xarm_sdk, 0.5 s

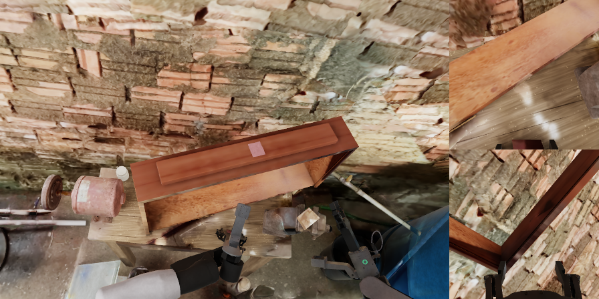R 451 -295 284, 93 33 17, -34 55 76, 70. L 440 -12 20, 52 -18 -84, -32 -95 0, 69. Camera 158 180 1179, 47 -14 -87, -6 -99 13
right.set_servo_cartesian([450.9, -295.2, 283.6, 77.1, 38.8, 101.3])
right.set_gripper_position(845)
left.set_servo_cartesian([440.1, -12.2, 19.5, -179.9, -33.1, -18.9])
left.set_gripper_position(834)

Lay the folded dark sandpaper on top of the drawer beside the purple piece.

right.set_servo_cartesian([450.7, -295.1, 283.3, 77.0, 38.8, 101.3])
left.set_servo_cartesian([442.2, -13.5, 15.6, -180.1, -33.2, -18.9])
left.set_gripper_position(805)
